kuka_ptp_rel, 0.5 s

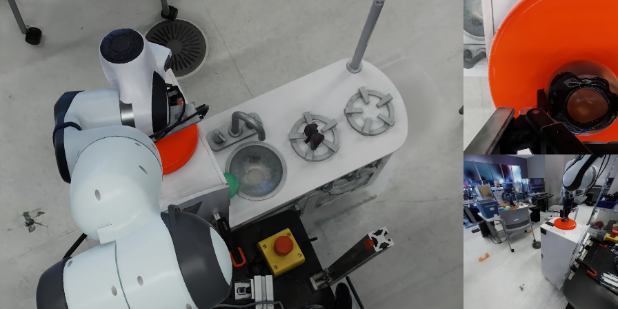R joints 22 23 -26 -120 12 141 -19, 579 -49 40, -1 -3 -100, -11 99 -3, 60. Camera 64 -32 1308, 30 -11 -95, -34 -94 0

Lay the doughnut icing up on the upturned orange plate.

PTP_REL {A1 -0.03, A2 0.01, A3 0.09, A4 0.06, A5 -0.34, A6 -0.05, A7 0.04}
GRIP(19.9)
